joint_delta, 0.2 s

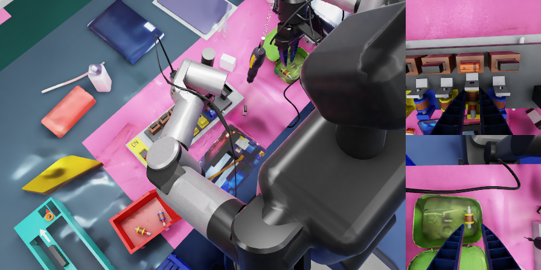R joints -41 -55 35 -55 -80 93 91, 296 -371 77, -37 22 -90, 9 97 20, 29. L joints -66 15 -65 -66 53 80 30, 394 -15 70, 11 -1 -99, -6 -100 0, 19. Camera 62 298 1150, 23 -24 -94, -73 -69 0

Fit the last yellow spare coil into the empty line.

R500500500500500500500501 L486483516552534512536481
